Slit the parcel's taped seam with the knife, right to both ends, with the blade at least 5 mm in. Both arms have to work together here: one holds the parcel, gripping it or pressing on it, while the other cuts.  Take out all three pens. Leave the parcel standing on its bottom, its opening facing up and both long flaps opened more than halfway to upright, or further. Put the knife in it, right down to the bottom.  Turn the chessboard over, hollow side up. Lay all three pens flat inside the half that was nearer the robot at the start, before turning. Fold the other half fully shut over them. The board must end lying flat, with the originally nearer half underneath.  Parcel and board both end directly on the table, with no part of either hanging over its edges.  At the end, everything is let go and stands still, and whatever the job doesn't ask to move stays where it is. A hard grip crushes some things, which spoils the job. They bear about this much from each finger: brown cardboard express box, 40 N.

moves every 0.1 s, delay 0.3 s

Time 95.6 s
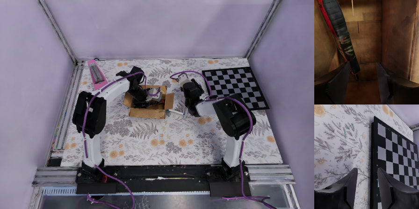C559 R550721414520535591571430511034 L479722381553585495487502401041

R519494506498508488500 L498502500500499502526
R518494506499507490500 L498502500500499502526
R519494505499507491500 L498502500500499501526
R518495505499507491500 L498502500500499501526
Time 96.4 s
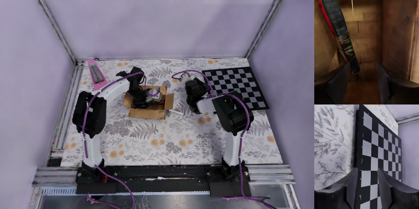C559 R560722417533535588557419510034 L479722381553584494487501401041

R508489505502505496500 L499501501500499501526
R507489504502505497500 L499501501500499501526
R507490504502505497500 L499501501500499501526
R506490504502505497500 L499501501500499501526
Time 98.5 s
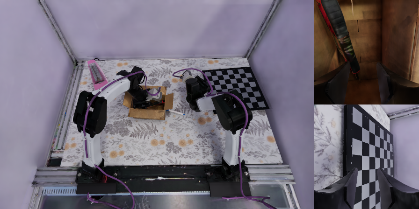C559 R563720418541532586553415507034 L478722380549586491488496401041

L506481506503502496526
L506485505503502496526
L508484507504502495526
L509483509506502494526
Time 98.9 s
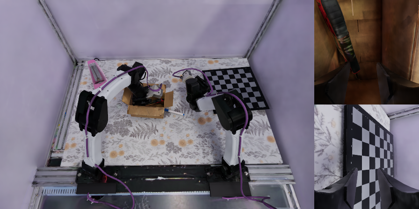C559 R563720418541532586553415507034 L477717380544589488490492401041

L509483509506502494526
L508487506504502495526
L507489504504502495526
L506491503503502496526
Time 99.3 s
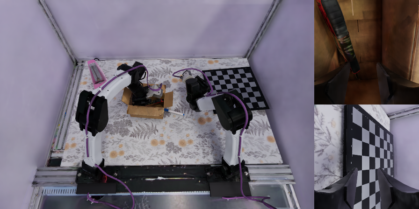C559 R563720418541532586553415507034 L477716380544589488490492401041

L504494500502502496526
L503494500502501497526
L502495500501501498526
L501495500501500499526
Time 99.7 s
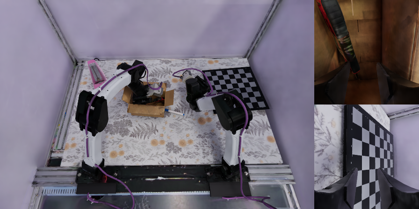C559 R563720418541532586553415507034 L478715381546588489489494401041

L500497499501500499526
L499497500501500500526
L499498500500500500526
L499502499499500501526
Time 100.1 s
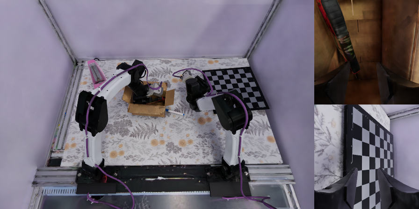C559 R563720418540532586553415507034 L478714381548587490488495401041

L499503499499500501526
L499503499499500501526
L499503499499500501526
L499503499499500501526
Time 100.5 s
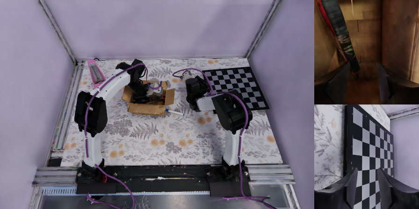C559 R563720418540532586553415507034 L479712381548587491488497401041

L499503499499500501526
L499503499499500501526
L484503495499493501526
L470503492499486500526
L465502490499484500526
L459495494502479500526
L459492500504477499526
L463497499503479500526
L460500498502478500526
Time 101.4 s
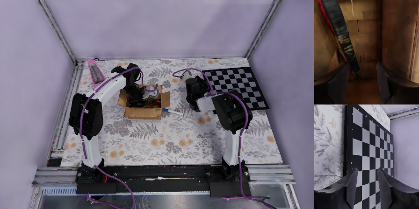C559 R563720418540532586553415507034 L472714377548587492496493400041

L458502497502477501526
L460504496501479502526
L458502495501479502526
L456502496502479502526
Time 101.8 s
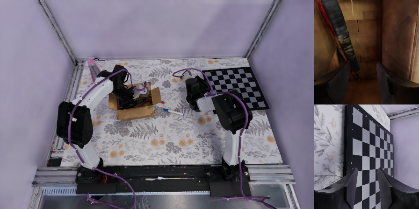C559 R563720418540532586553415507034 L461712374550586503514495401041

L459505495501480502526
L456506493501479503526
L456506494501479503526
L460507494501481503526
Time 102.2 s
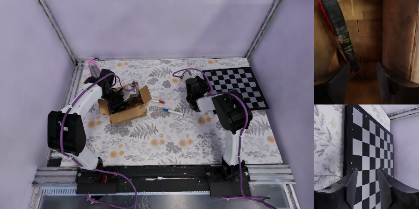C559 R563720418540532586553415507034 L450712370550586512532494406041

L456507494501479503526
L455509494501479503526
L459510494500481503526
L456511495500480503526
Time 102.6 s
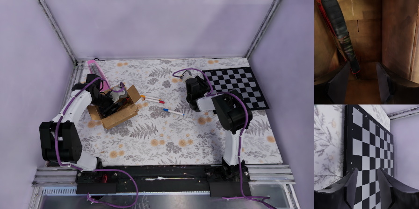C559 R563720418540532586553415507034 L439712367547586521549494413041

L455511495501479503526
L458512495501481503526
L456514494501480503526
L456516495501480504526
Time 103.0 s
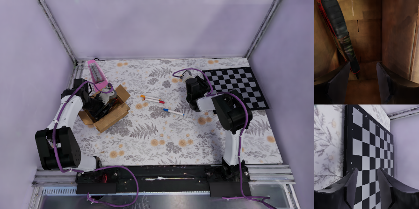C559 R563720418540532586553415507034 L427713364542586529564495423041

L466515497501485503526
L476518499500489503526
L487521502501494503526
L493524500499496503526
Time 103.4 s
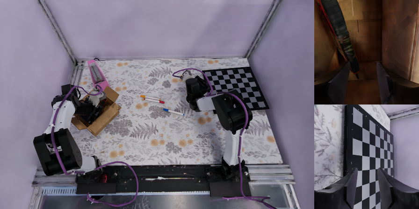C559 R563720418540532586553415507034 L415717361535586537578495438041

L494525497497496502526
L494518499497496502526
L493515500498496502526
L493513500498497502506
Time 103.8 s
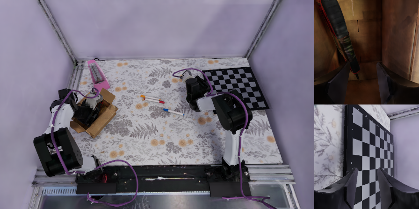C559 R563720418540532586553415507034 L413721360534586538579496439041

L494513499497497502506
L494512498497497502506
L494512498497497502507
L494511498497497502507
